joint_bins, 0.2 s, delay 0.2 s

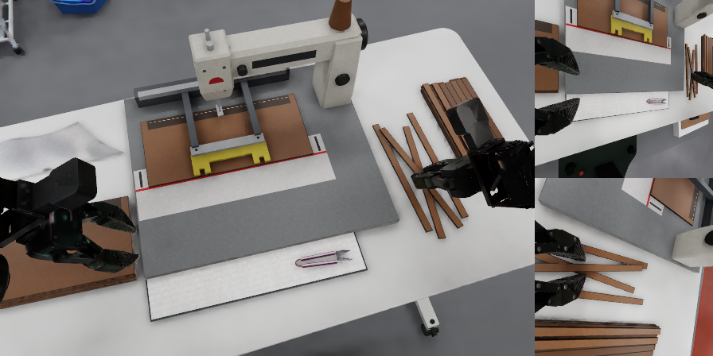R joints -20 -49 23 -99 -61 60 -13, 509 -299 17, 51 15 -85, 28 -96 0, 23. L joints -31 58 -30 -100 5 22 -81, 443 259 137, 0 -54 -84, -100 -1 0, 40. Camera 148 106 834, 46 -11 -88, -23 -97 0

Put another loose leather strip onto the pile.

128 127 128 126 128 127 128 21 128 128 128 128 128 128 128 110
